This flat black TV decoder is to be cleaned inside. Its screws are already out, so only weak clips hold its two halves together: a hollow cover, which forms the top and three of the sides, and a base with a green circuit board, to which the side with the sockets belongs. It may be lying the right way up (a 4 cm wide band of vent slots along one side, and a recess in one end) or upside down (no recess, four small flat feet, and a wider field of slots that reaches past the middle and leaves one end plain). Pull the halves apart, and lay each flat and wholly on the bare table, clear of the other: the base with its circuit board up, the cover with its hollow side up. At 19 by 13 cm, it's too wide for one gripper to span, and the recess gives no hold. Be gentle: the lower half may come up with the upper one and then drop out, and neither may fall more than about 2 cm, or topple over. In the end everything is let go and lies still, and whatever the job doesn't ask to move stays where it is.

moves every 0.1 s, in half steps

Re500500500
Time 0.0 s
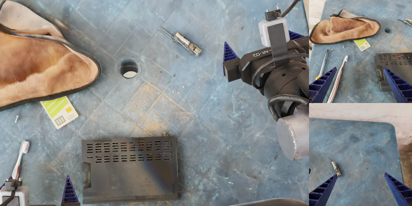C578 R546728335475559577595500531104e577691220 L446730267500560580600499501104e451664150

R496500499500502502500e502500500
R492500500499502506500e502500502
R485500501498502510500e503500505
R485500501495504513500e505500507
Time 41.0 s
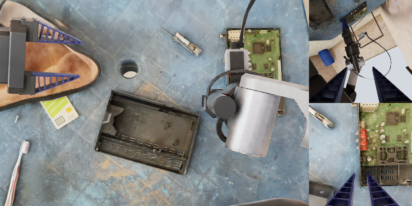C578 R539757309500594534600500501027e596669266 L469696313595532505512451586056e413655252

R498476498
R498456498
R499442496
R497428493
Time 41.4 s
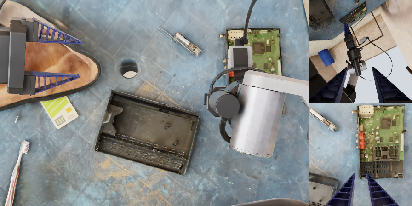C578 R539750308501594533600499500027e598667268 L469696313595532505512451586056e413655252

R497420487
R495412483
R496406479
R495424483
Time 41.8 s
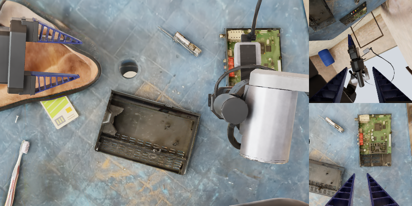C578 R539731303500594533600499500027e601660271 L469696313595532505512451586056e413655252

R496444489
R499472496e505476513
R500490502e504482509
hold
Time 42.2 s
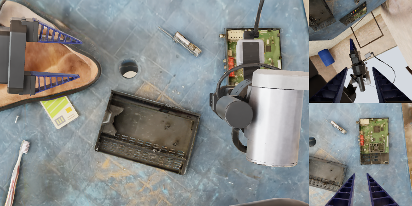C578 R539726303500594534600500500027e602656273 L469696313595532505512451586056e413655252

hold
hold
hold
hold
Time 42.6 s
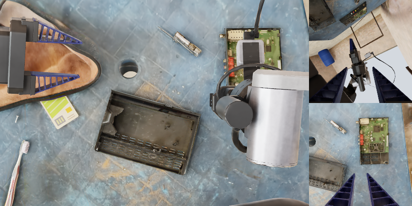C578 R539726303500594534600500500027e602656273 L469696313595532505512451586056e413655252

hold
hold
hold
hold
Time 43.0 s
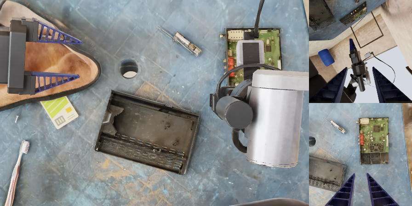C578 R539726302500594534600500501027e602656273 L469696313595532505512451586056e413655252

hold
hold
hold
hold
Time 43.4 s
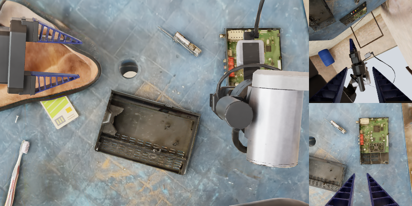C578 R539726302500594534600500501027e602656273 L469696313595532505512451586056e413655252

done
